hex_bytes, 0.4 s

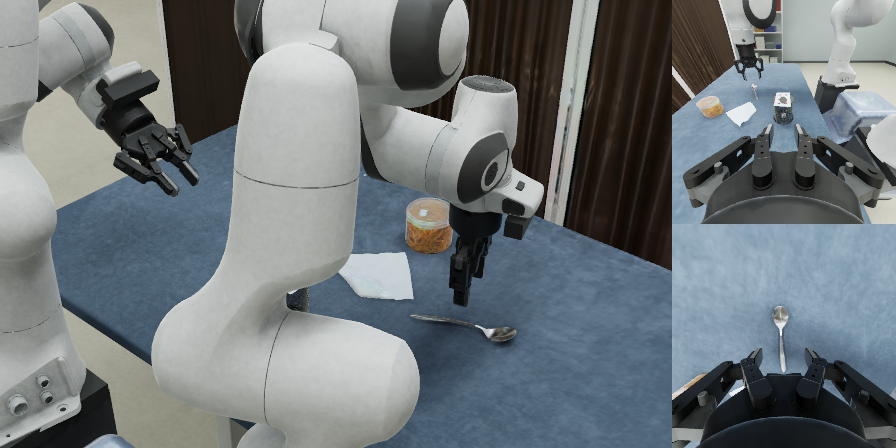R 198 890 1135, 0 100 0, -41 0 -91, 66. L -245 804 1290, 66 47 -58, -66 0 -75, 34. Camera 982, 0 57 82, 100 0 0

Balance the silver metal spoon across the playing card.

87D7D083D7FE8027D5397800800800800800800993
